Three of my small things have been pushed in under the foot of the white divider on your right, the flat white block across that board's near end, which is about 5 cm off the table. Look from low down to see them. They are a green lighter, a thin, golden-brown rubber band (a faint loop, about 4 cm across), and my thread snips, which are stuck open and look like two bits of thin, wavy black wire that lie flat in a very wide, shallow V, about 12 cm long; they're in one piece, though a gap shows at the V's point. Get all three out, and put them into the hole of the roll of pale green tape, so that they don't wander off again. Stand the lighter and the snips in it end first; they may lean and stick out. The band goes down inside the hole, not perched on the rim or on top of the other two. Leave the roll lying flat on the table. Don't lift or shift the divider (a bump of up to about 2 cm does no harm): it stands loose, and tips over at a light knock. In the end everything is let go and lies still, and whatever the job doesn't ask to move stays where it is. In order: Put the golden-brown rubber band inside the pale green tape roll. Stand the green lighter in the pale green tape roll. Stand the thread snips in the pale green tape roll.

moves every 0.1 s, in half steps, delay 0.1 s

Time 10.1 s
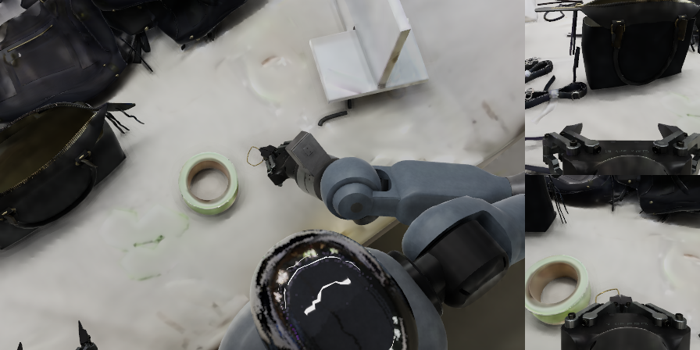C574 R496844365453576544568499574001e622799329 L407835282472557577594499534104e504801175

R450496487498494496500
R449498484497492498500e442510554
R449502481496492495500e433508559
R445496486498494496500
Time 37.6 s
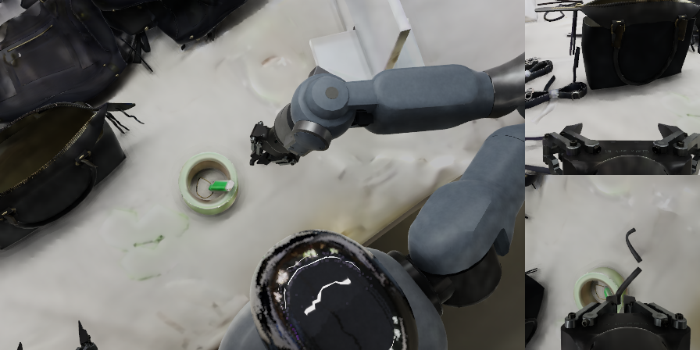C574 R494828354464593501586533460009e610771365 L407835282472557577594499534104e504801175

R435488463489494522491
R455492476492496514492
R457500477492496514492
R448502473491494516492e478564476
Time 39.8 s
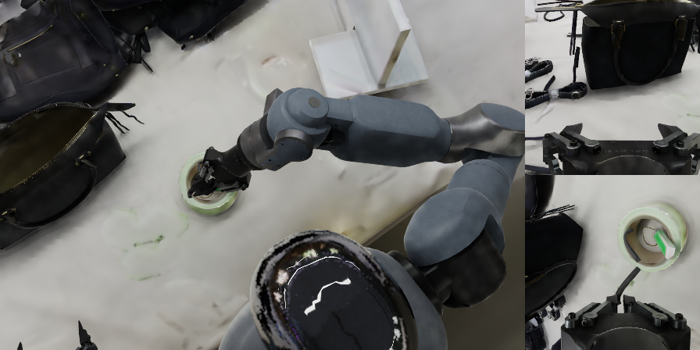C574 R467828339439577483577552462009e597802351 L407835282472557577594499534104e504801175

R508548506492508494492
R505530504495504496492e500520477
R503524500e498522476
R500520497
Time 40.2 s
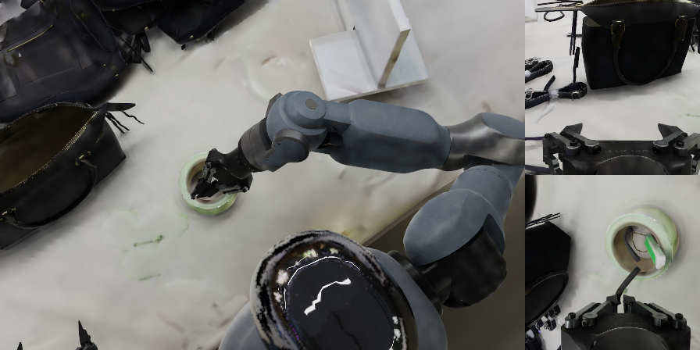C574 R468835340440578482576548457009e598804348 L407835282472557577594499534104e504801175

R500522500
R500518500
R501516498
R501514498
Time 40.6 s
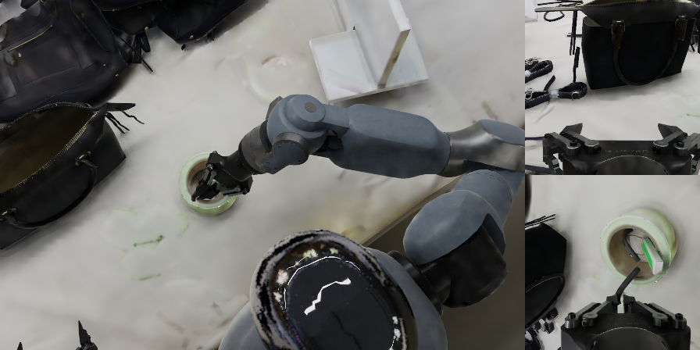C574 R468839340440578482576549457009e599806345 L407835282472557577594499534104e504801175

R501514498e498514483
R501514498e498514483
R498508499498500499516
R499506502500500500516
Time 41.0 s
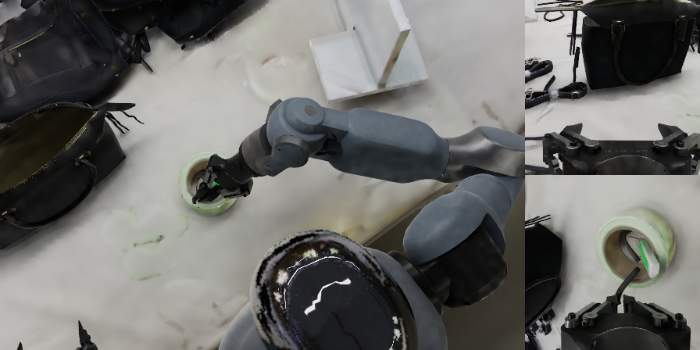C574 R468841340441578482576548457009e599808343 L407835282472557577594499534104e504801175

R499502502500500500513
hold
hold
hold
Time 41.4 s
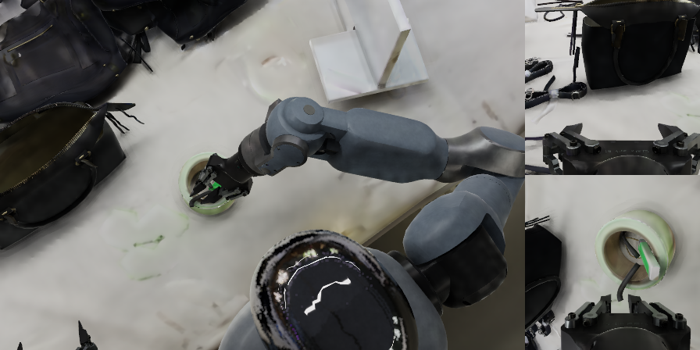C574 R468842340441579482577548457023e599808344 L407835282472557577594499534104e504801175

hold
R509478502
R516456505
R522432511
R526426509
R521434508
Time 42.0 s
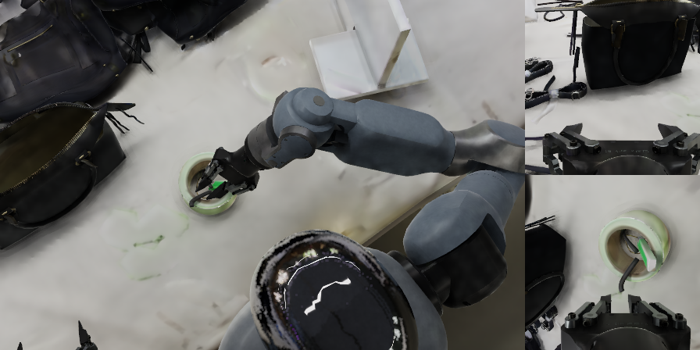C574 R472833341441579481577547457023e600805346 L407835282472557577594499534104e504801175

R517444508
R509470504
R502488504
hold
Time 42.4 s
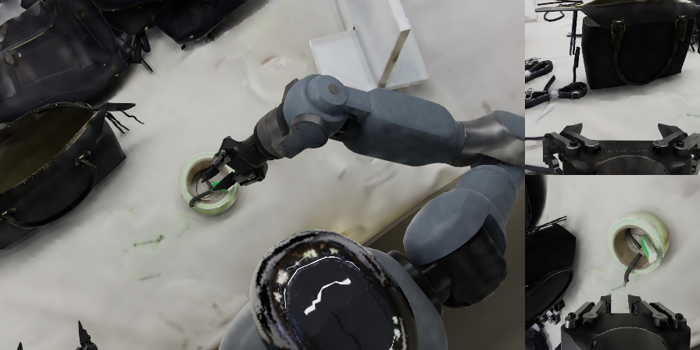C574 R475824342441579482577548457023e601802348 L407835282472557577594499534104e504801175

hold
hold
hold
hold
